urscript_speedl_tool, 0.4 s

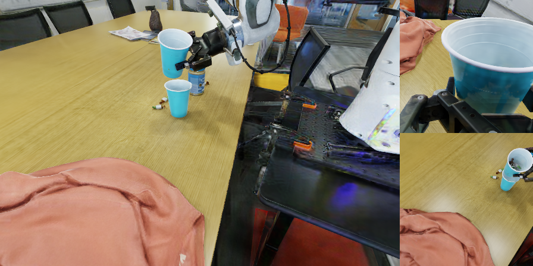R -74 222 660, -91 29 -31, -40 -32 86, 76. Camera 450, 2 60 80, 100 -4 0

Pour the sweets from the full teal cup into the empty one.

speedl(in_tool([-0.066, 0.095, -0.021, -0.25, -0.07, -0.27]), a=5)
rq_move(32)
